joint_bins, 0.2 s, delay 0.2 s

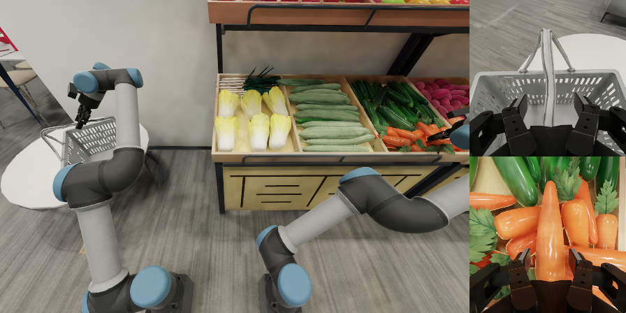R joints -250 -42 18 -92 -65 -73, 520 -982 310, 53 -22 -81, 6 -95 30, 49. L joints -167 -48 21 -48 -47 -115, 596 698 319, -35 62 -71, 86 52 3, 60. Camera -102 -26 827, 69 -2 -72, -1 -100 2

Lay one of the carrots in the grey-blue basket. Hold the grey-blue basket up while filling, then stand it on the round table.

128 128 128 128 128 128 23 128 128 128 128 128 128 47
